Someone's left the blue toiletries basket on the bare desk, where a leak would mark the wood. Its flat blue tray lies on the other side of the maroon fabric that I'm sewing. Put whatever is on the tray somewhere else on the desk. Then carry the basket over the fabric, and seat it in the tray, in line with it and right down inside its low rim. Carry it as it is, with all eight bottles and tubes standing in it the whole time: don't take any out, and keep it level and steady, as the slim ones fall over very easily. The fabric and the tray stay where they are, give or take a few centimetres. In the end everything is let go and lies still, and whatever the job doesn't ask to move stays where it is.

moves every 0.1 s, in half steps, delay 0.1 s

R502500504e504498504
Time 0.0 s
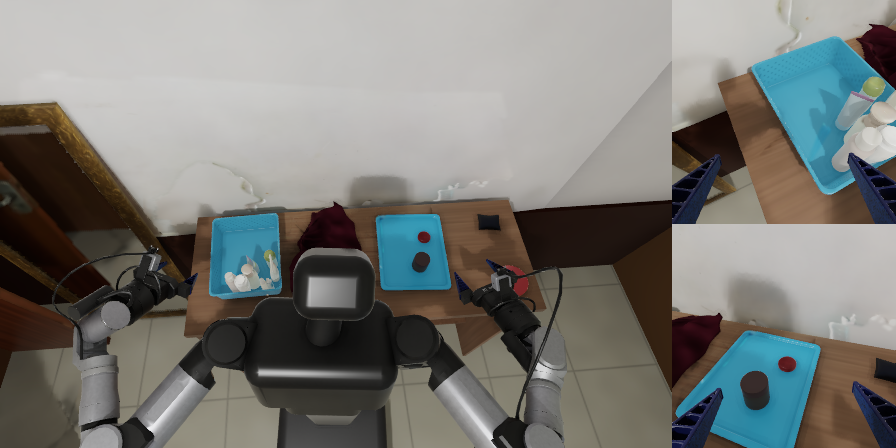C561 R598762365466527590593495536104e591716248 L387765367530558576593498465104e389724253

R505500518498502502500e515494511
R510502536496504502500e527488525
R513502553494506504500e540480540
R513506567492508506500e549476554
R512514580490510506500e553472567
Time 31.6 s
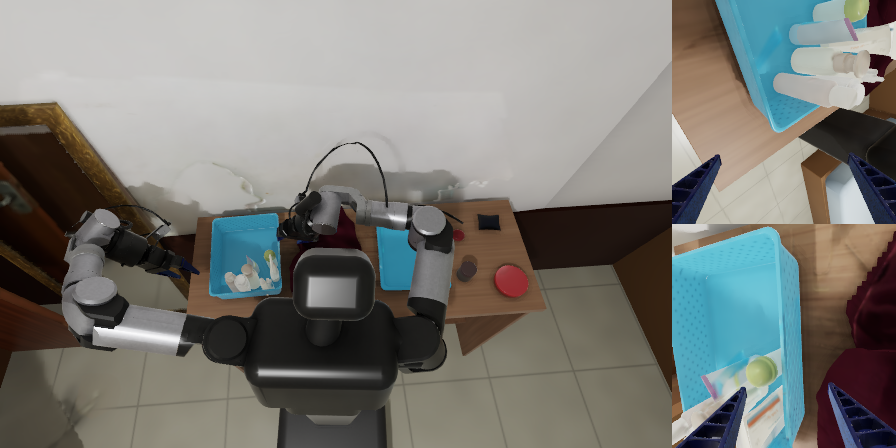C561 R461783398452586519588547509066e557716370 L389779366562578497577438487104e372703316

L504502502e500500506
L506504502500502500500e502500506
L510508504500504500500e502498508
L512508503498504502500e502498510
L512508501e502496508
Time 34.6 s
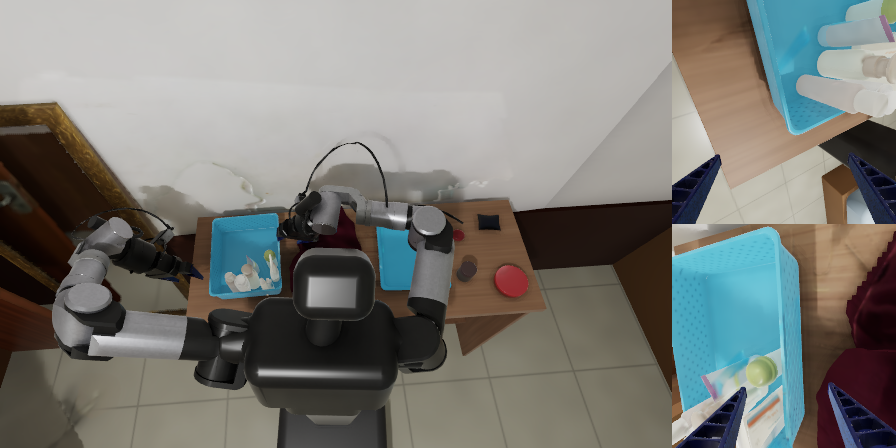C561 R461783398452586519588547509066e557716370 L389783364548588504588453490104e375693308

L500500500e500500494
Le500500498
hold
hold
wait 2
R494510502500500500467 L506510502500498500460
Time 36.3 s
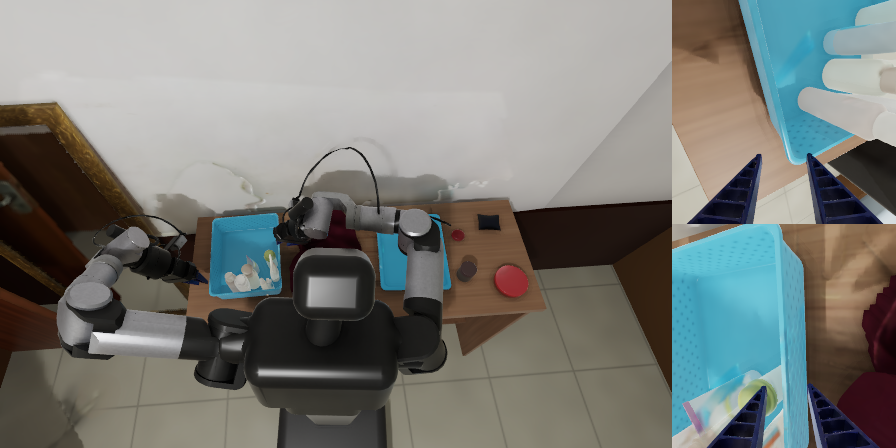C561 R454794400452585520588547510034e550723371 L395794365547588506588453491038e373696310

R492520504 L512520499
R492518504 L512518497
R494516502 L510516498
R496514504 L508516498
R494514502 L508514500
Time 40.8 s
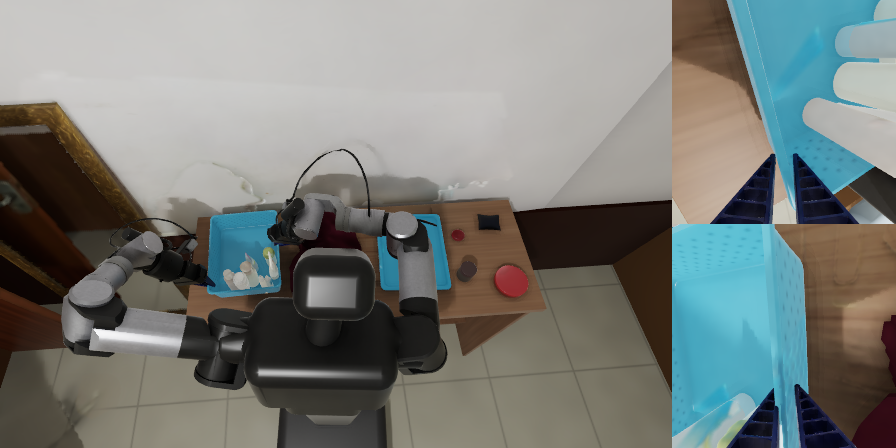C561 R449799402453586520588546509014e543726371 L401800365547588506588453491016e373698312

R498496502 L502496502
R498496502 L502496502
R498496502 L502496502
R498496502
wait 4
R500494500 L502494500
R500488498 L500488500
R500478498 L500480502
R500472498 L500474500
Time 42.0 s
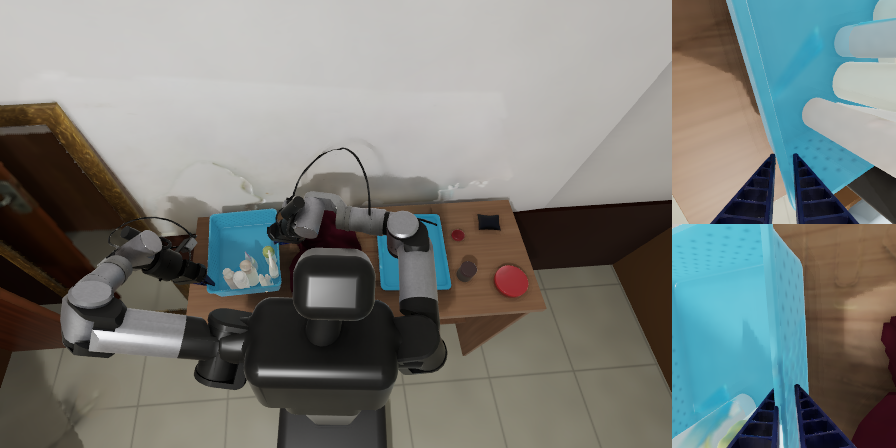C561 R449797403453586520588546509014e543725371 L401797365547588506588453491016e373697311

R498470500 L500472502
R498472498 L500472500
R502472500 L504472502
R506470500 L506472502
R510472500 L510474502
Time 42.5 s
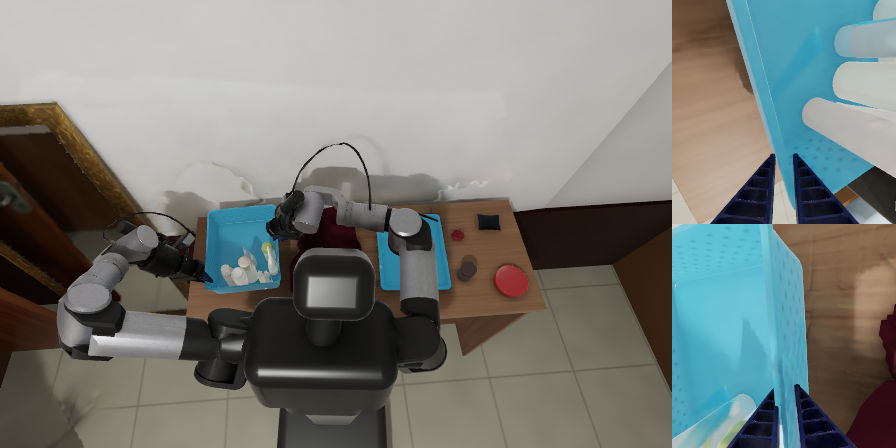C561 R450789403453586520588546509014e544721371 L402790365547588506588453491016e374694309

R512474499 L512476501
R512476499 L514476501
R514476499 L516478503
R518478499 L518480503
R520482499 L520482503
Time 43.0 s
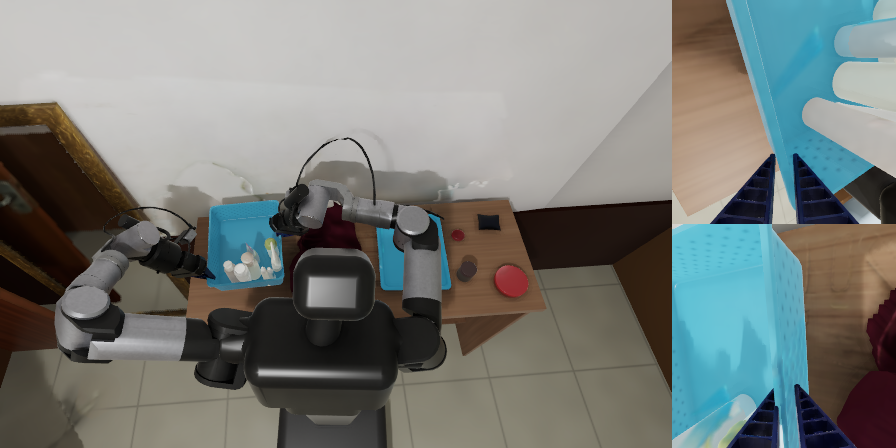C561 R454783403453586520588546509014e548718371 L406784366548588506588453491016e375692307

R522484497 L522486503
R524490497 L524492503
R526496499498500500490 L526496505500502500490
R526498499 L524498505
R526500499 L526500505
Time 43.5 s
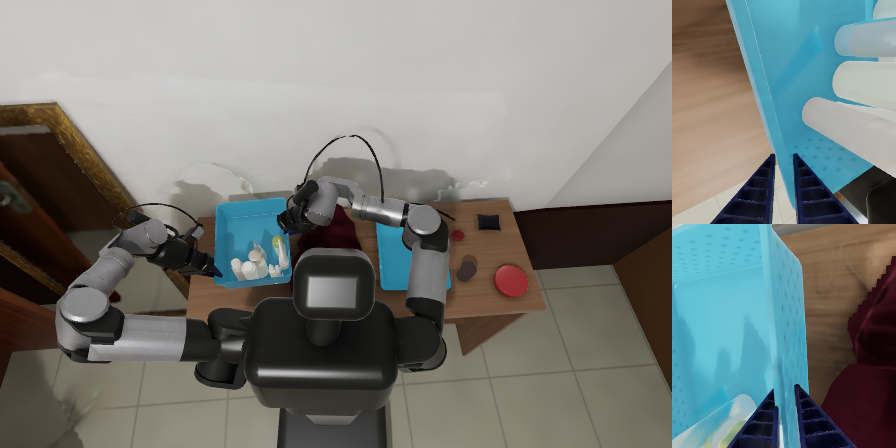C561 R460780404453586520588546509014e554716370 L412781366548588505588453491016e375691306

R528500499 L526502505
R528502499500502500490 L526502505
R528502499 L526502505
R528502499 L526502507
R528502499 L528502507
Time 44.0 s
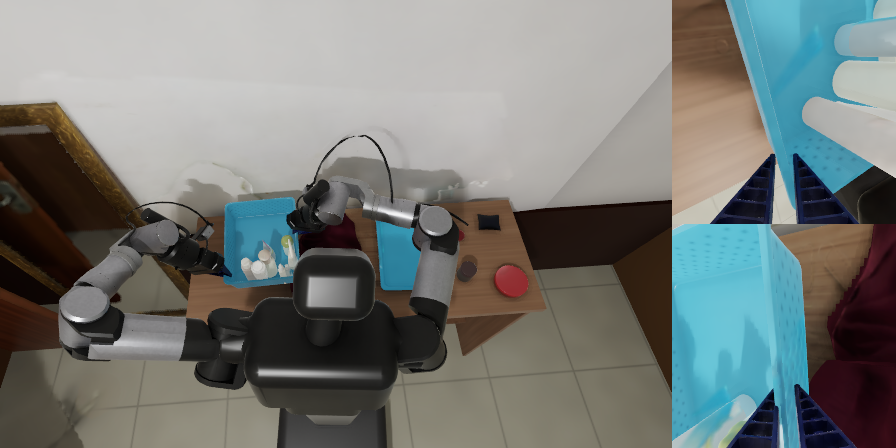C561 R468780404454586520589546508014e561716369 L419781366548588505588453491016e375692308

R528502499 L526502507502502500490
R526502499 L524502507
R526500499 L524502507
R528500501 L526502507
R528502501 L526502509
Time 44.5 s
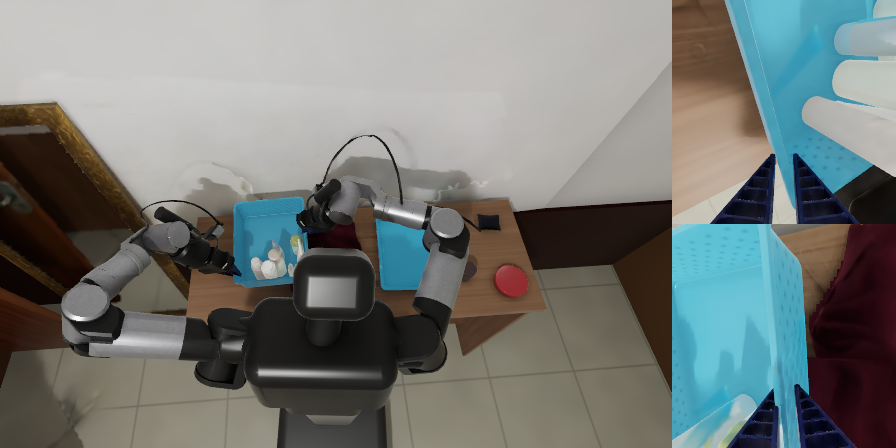C561 R475780404454586520589546508014e567715368 L427781367548588504587452490016e374693310

R528502499 L526502509
R528502499500502502490 L526502507
R528500499 L526502509
R528500501 L526500509
R526500501 L524500509502502500490
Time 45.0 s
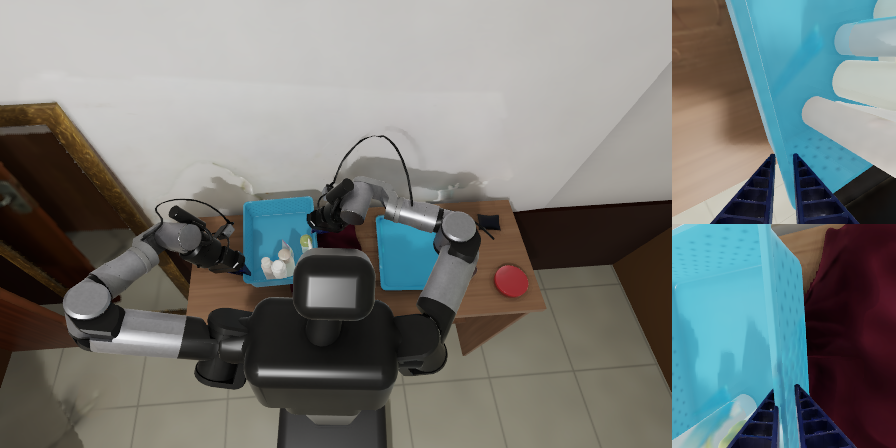C561 R482780404453586521588546507014e574716365 L434781367548588504587453490016e374696313

R526502501 L524502509
R528502499 L526502509
R528502499 L526502507
R528500499 L526502507
R528500501 L526502509
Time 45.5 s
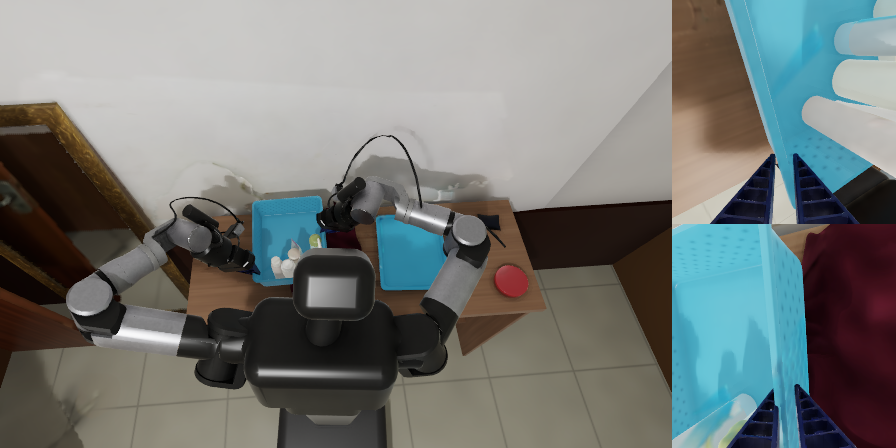C561 R490780404453586521588546507014e580716362 L441781368548588503587453489016e373700317

R528500501498502500490 L526500509
R528502499 L526500509
R528502499 L526502509
R528502499 L526502509
R528502499 L526502509502502500490
